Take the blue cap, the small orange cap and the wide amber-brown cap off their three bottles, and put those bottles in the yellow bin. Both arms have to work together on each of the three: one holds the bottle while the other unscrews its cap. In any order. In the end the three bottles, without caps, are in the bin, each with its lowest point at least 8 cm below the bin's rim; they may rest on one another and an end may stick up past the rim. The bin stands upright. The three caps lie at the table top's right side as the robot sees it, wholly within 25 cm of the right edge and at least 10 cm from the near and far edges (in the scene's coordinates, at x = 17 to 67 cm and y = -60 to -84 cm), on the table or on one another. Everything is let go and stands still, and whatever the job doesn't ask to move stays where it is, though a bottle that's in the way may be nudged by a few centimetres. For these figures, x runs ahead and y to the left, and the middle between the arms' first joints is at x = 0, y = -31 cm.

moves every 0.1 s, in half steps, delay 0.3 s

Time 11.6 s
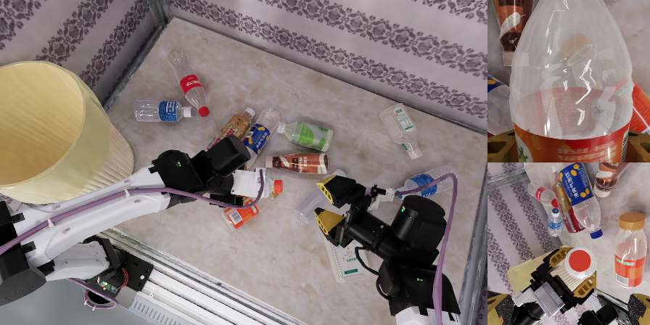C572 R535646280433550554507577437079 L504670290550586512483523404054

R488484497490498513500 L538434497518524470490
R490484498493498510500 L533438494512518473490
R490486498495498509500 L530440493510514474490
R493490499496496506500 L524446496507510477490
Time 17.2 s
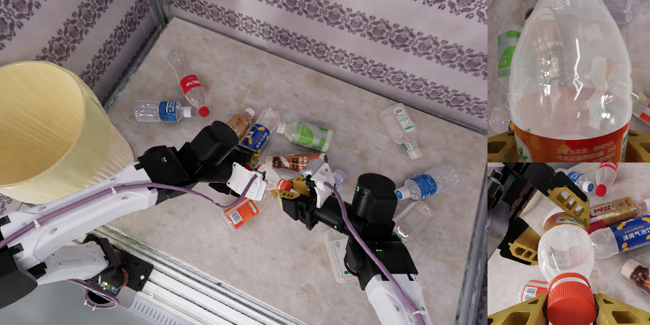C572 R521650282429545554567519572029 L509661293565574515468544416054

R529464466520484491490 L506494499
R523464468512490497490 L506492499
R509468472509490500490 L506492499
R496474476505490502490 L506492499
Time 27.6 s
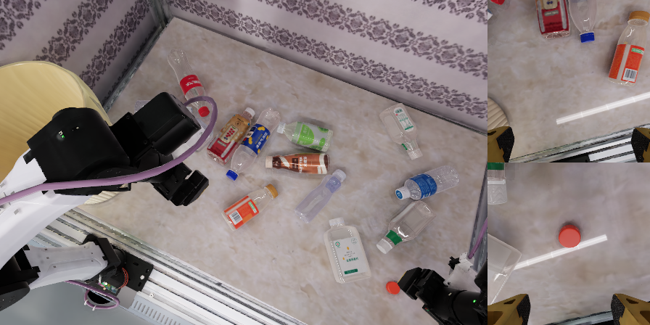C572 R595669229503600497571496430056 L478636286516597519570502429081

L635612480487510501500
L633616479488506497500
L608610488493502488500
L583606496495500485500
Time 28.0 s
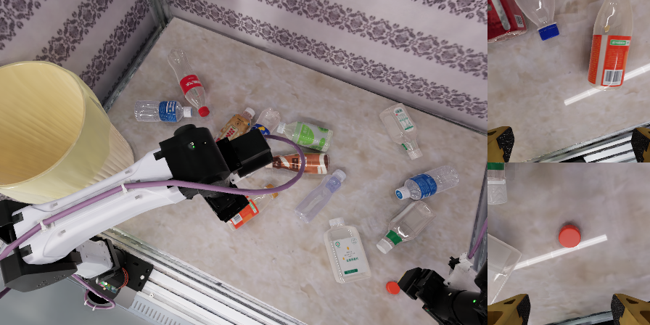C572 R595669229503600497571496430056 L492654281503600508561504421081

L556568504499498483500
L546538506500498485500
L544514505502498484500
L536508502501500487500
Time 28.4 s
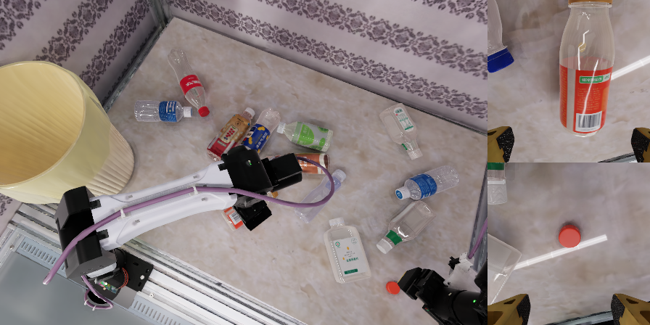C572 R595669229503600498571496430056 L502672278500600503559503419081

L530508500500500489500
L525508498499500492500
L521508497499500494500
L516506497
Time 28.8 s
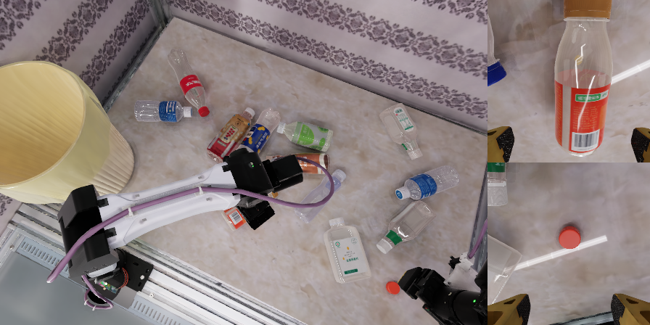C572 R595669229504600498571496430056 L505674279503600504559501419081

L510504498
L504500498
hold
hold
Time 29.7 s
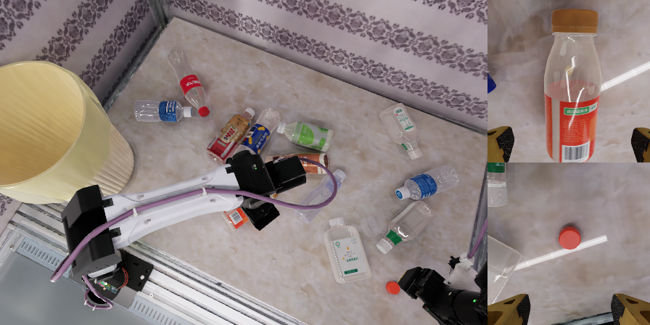C572 R595669229504600498571496430056 L508676279506600504559499420081

L521512508509506481500
L525518511508504483500
L519524509507504486500
L516532511506504489500
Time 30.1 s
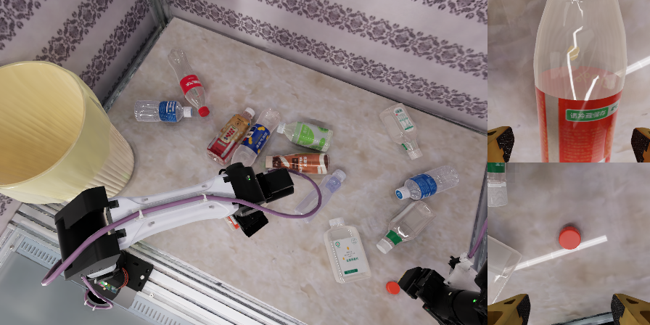C572 R595669229504600498571496430056 L502686276503600502559500419081

L510524507503504492500
L510512507502504495500
L507504506
L502504504
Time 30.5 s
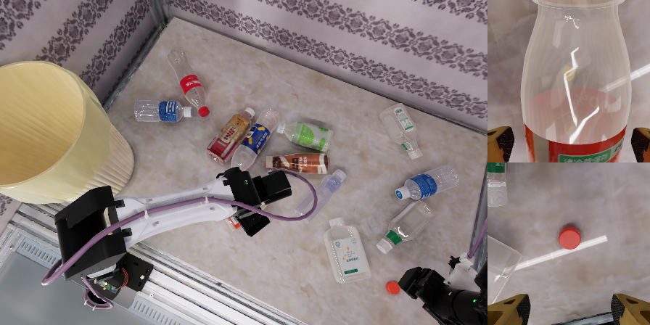C572 R595669229504600498571496430056 L504691276508600504558499419081

L499504503
L499504503
L496504502
L496504502
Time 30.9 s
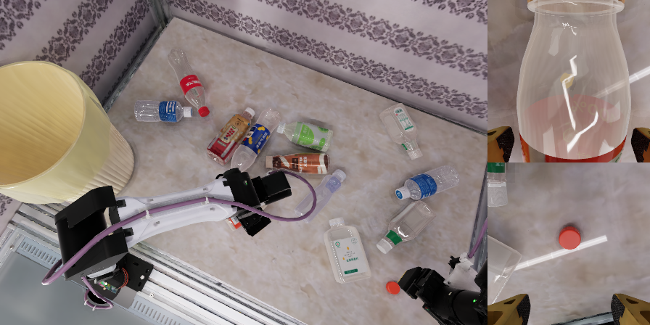C572 R595669229504600498571496430056 L505691277510599505558498419081

L496504502
hold
hold
hold
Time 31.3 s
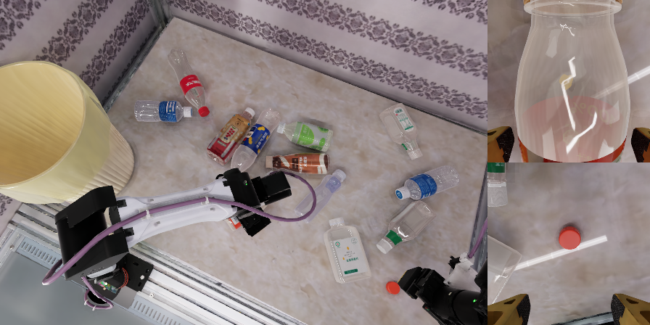C572 R595669229504600498571496430056 L505691277510599504557498418081

hold
hold
L500500500500500500460
L500500500500500500460
L500500500500500500460
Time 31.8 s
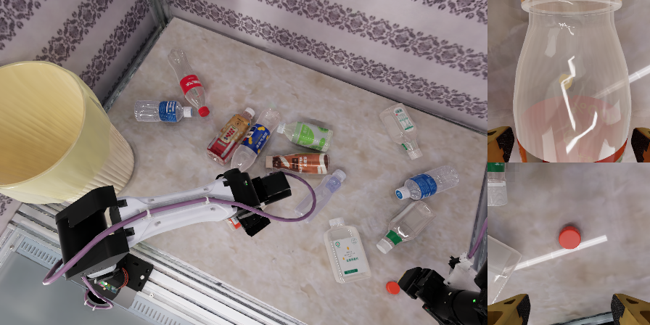C572 R595669229504600498571496430056 L505692277509599504556498418081

L500500500500498500460
L500500500500498500460
L500500500500500500460
R463476529521514508531 L500470500
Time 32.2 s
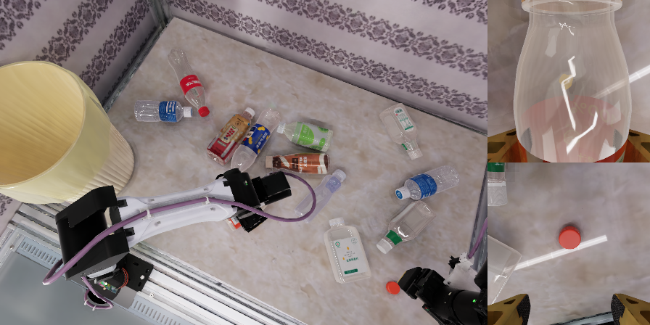C572 R595669229504600498571496430056 L505692277510599504556498417055

R428454560540528517531 L500440500
R397432584557540530516 L503390501
R382414600565544539500 L503346501
R377412604562544551500 L501340513506524484490
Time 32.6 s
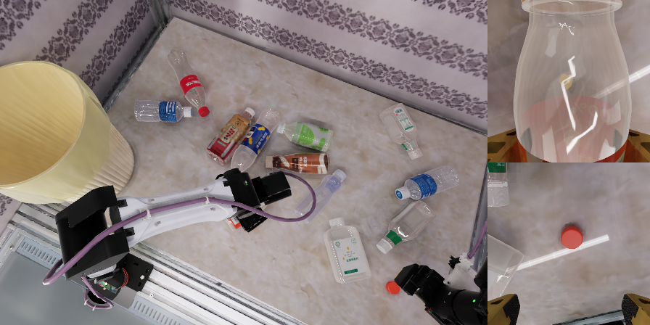C572 R592668231500600502568501426086 L505691276509600504557498418055

R376414607558540562500 L492352521509546472490
R373420608551534572500 L484386529517568464490
R369420610546528576500 L494408540525578456490
R377428604538520573500 L504436540535586454490
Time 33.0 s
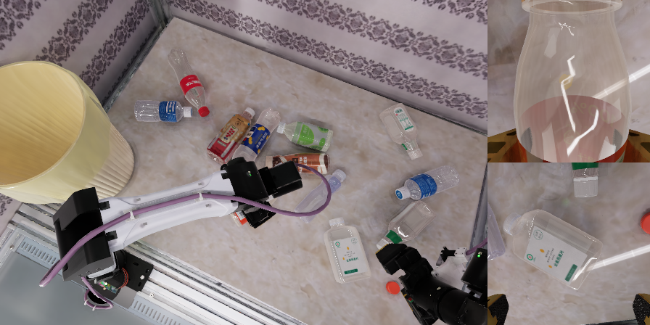C572 R574657245484594530550533420087 L509674278515599505549496413055

R386432598534514568500 L520448541544590450490
R396442591527508562500 L533446546555590445490
R400450590522504560500 L541438550564590441490
R400458590515498559500 L547428553573586442490
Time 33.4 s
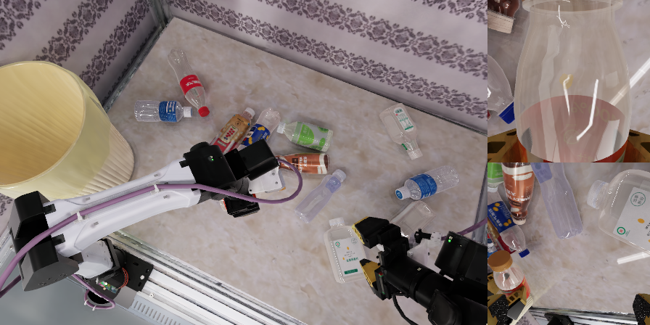C572 R556650259460579546526558423087 L505668283531595504515499401055

R401462587512494558500 L550422554579584441490
R400462585510488557500 L547422543564560452490
R398462582507484556500 L540424531545538463490
R428458560510488542500 L535424520530522469490
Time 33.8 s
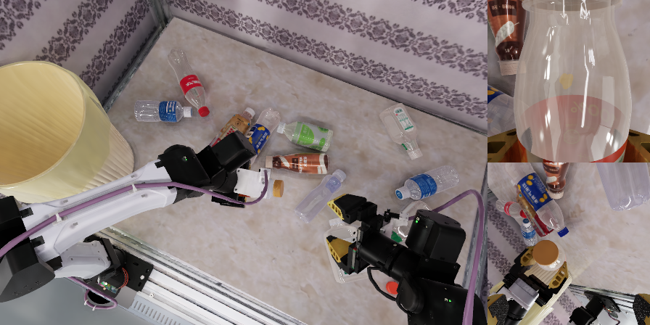C572 R543648269443566549510564424087 L506669288548587507481518403055

R456452539514492527500 L525430513522512475490
R481442526520496515500 L518436512516508478490
R488446518519496509500 L515440509513504479490
R489452514517496508500 L512448508510502483490
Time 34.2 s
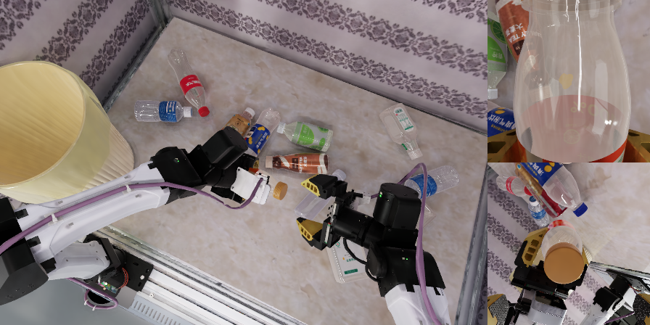C572 R530650278427553543498561421087 L509667291559580510465537414055

R490456511516494506500 L509466505506500489490
R491460510515496504500 L503488503
R492466508514496503500
R495476504509498500500
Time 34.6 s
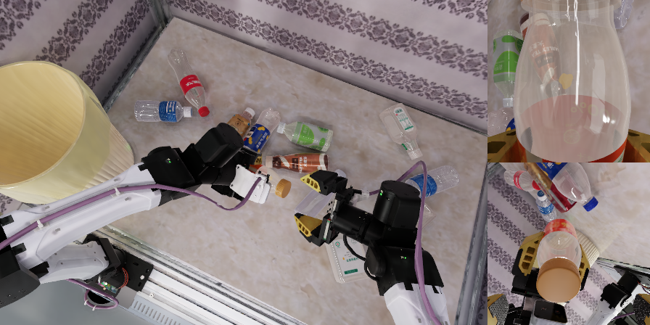C572 R529648279426550544496563423087 L511660292566574513467544417055

R496484502
R499490498
R501494497
hold
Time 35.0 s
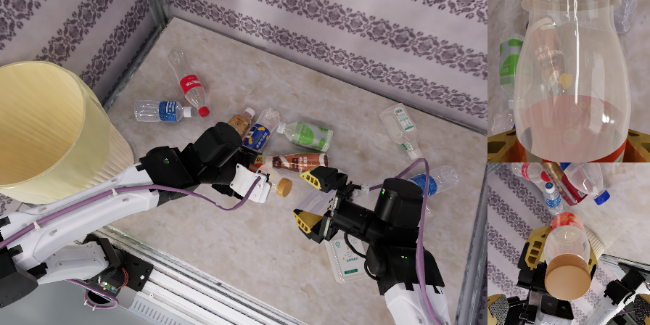C572 R529645281424547545496567425087 L511659292566574513467545417055

hold
R502504499
R502504499
R502504499
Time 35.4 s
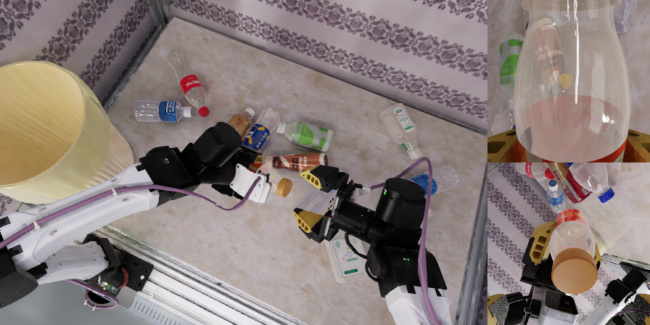C572 R528643281424546546497568427087 L511659292566574513467545417055

R502504499
R502504499
R502504499
R502504499
R502504499
R480516509
R458530518
R451534524
R461540530
R488544527497506499500
R501542522495508498500
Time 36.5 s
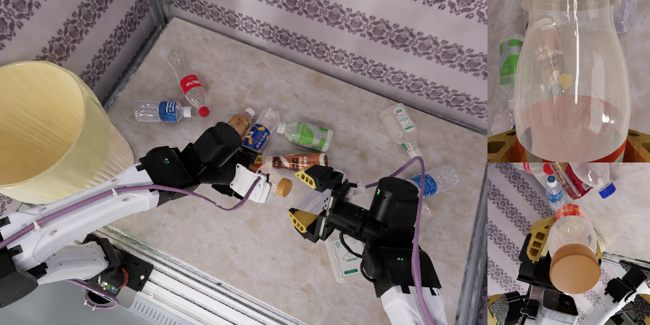C572 R524642281423546545498568427087 L511659292566574513467545417055

R504538514497506497500
R504536509495506498500
R503538507495504498500
R503538507495504498500
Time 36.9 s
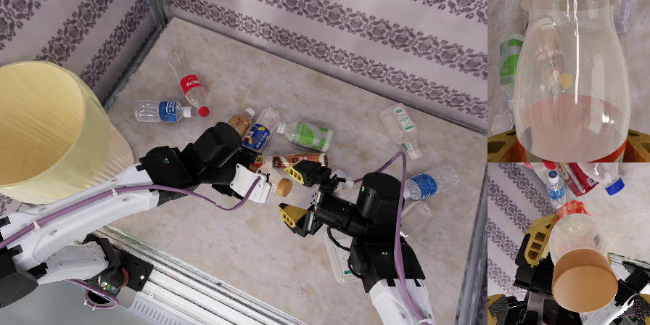C572 R520643283423545545498569428087 L511659292566574513467545417055

R502534505495504498500
R502522504
R499506503
hold
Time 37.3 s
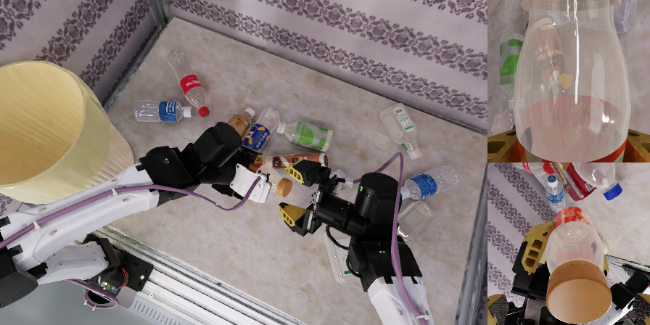C572 R521647284424546546497568426087 L511659292566574513467545417055

hold
hold
hold
R499502498500498500460
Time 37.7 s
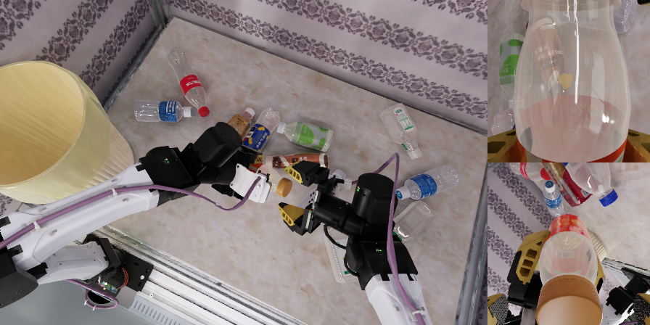C572 R521648284425547546497568427087 L511659292566574513467545417055

R499502498500500500460
R499502498500500500460
R499500498500498500460
R501502497498500501461
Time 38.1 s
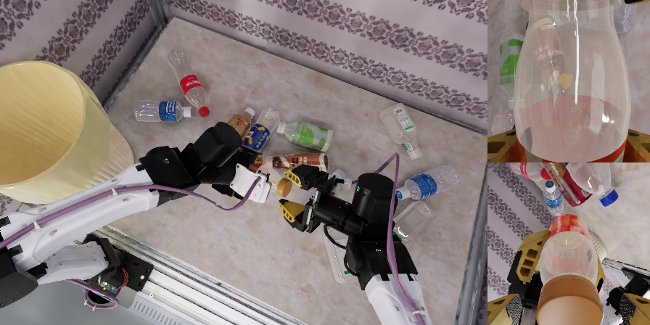C572 R521648284425547546497568427058 L511659292566574513467545417055

R501502497498500501462
R501500497498500501462
hold
R501502497535478476490
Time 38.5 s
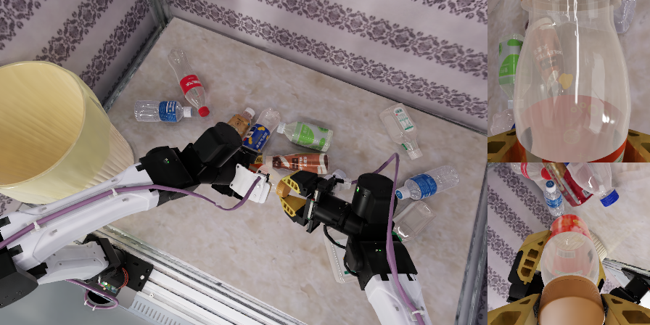C572 R521648285425546547497568427039 L511660292566574513467544417055

R499502498571458453490
R499500498601442432490
R499500498620432421490
R501500497629426415490
R501500497632424412490
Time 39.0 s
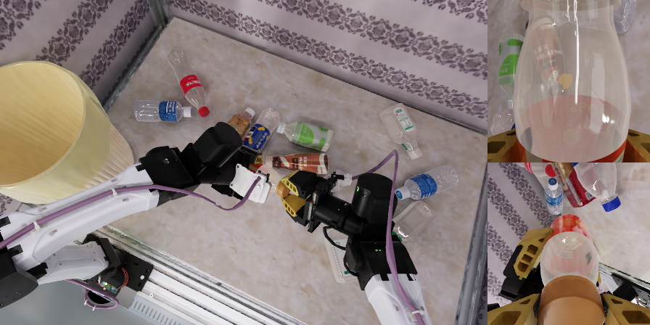C572 R520647284426547547516581444039 L511660292566574513467544417055

R501500497633424411490
R501500497633424411490
R501500497635424410490
R499498498635424410490
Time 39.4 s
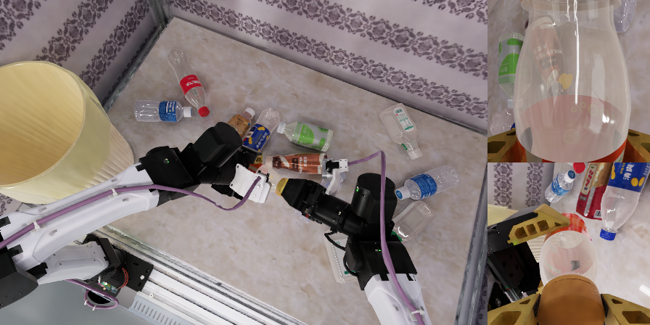C572 R520648283427547550558581509039 L511660292566574513467544417055

R501498497635424410490
R502496495635422410490 L504498500
R508490488600442434490 L509496496
R516486482563462459490 L509494496
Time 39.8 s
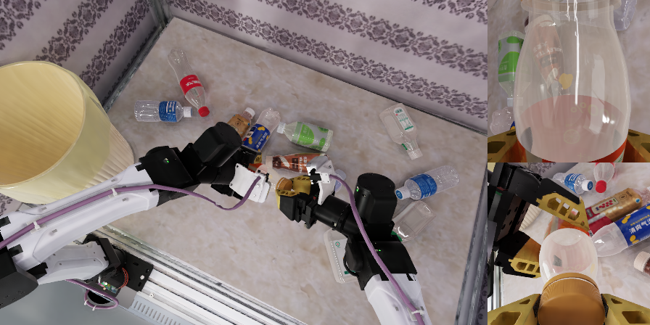C572 R520649283428544553568527568039 L510660293565575514467544416055

R526480475532478479490 L509494496
R533474466518488490490 L508494499
R529476467507492495490 L508494499
R517478473504494498490 L505498498
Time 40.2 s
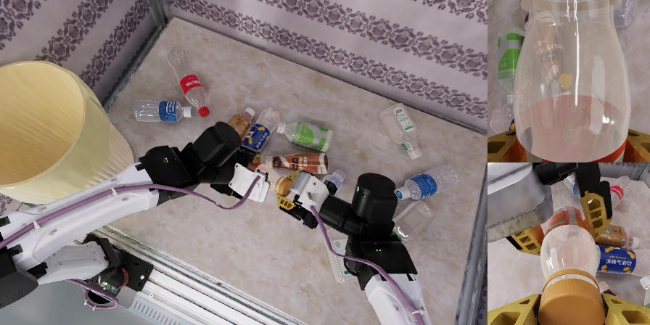C572 R521649282427542554550480584039 L510660293564575514468544416055

R504480479504494500490
R502478484505494502490 L498504496
R503476486505496502490 L498504496
R503476486505496502490 L497504499
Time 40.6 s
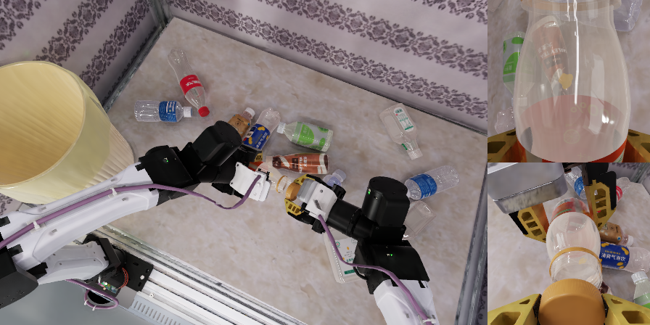C572 R525649280428544553549478584039 L511659293566573515468546417055

R503478488 L497504499
R503486492 L497504499
R501494497 L497504499
L497506499
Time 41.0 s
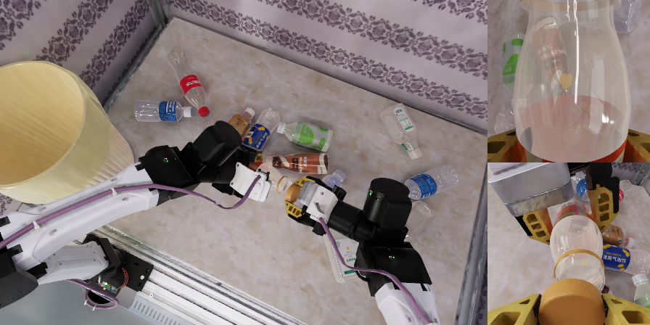C572 R525648279427543553548477585039 L511659293567573514468545417055

L497506499
L497506497
L497504497
L497504497
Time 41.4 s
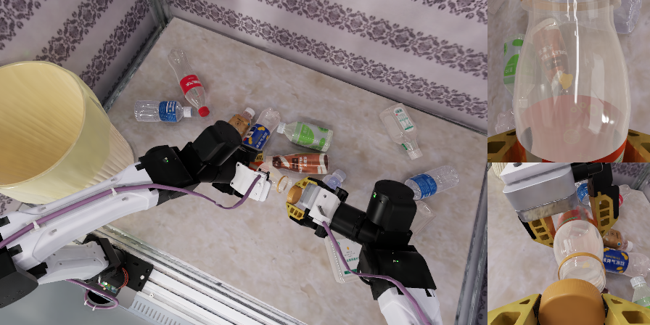C572 R525646278426542553547476585039 L512659293567573514468545417055

L497504497
R530508485487518499490 L459464507502494505490
R558514468474534496490 L420424516506486508490
R583522450463550495490 L389386520513480510490
R591526445456558495490 L367356526521476508490
R594536441452562495490 L359358522523474512490
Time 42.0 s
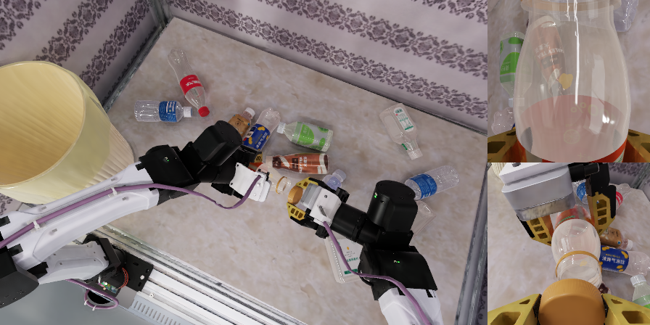C572 R526646277427543554549478584039 L510659293565575513467543416055

R595546439446564497490 L353378519521472517490
R596550436445564498490 L346398517517468523490
R597550433445566498490 L343406514515464524490
R597550431445566500490 L339404512514460522490
